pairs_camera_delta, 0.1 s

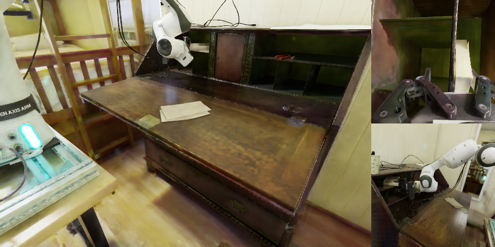R 28 -434 1083, 34 -31 89, 4 -94 -34, 66. Camera 285, -2 -87 -49

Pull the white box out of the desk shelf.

position x=-10 y=+13 z=-10 rotation rx=-0.6 ry=-0.2 rz=+0.1 grip=+1
